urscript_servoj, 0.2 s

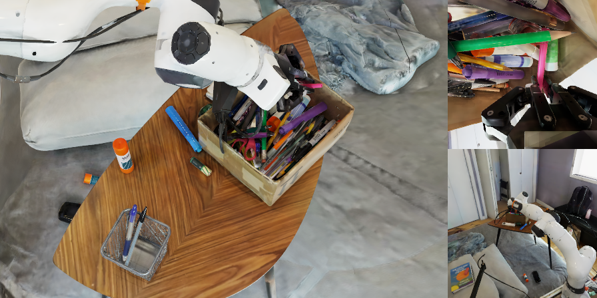R joints 21 57 -33 -54 55 143 -5, 930 86 95, 66 20 -73, 12 93 36, 10. Camera 726 -559 1106, 3 45 -89, 100 -6 0
servoj([0.3716, 0.9974, -0.5800, -0.9421, 0.9641, 2.4879, -0.0919])
rq_move(225)

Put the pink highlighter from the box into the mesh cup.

servoj([0.3881, 0.9481, -0.5861, -0.9880, 0.9651, 2.4968, -0.1076])
rq_move(255)
